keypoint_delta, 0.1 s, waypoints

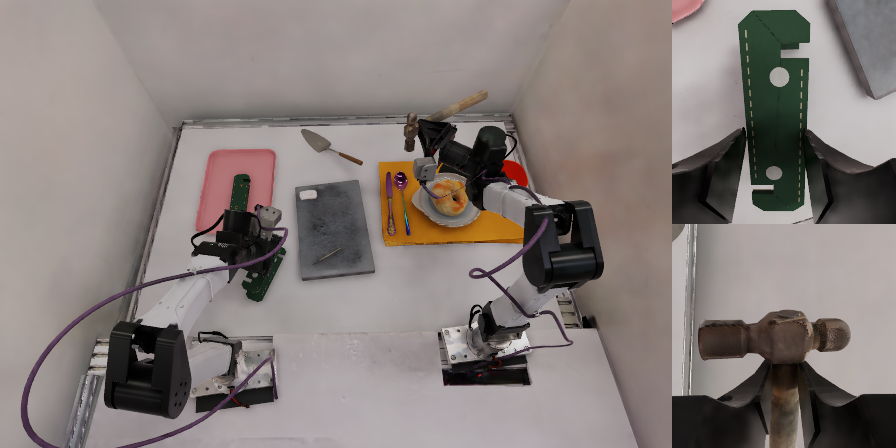R 195 682 651, -80 6 59, -1 -100 9, 20. L -205 870 380, 20 85 49, 93 0 -37, 48. Camera 954, -2 87 49, 100 2 0

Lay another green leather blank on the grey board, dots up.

R500499500500482502500520498 L529484537506499485550498494
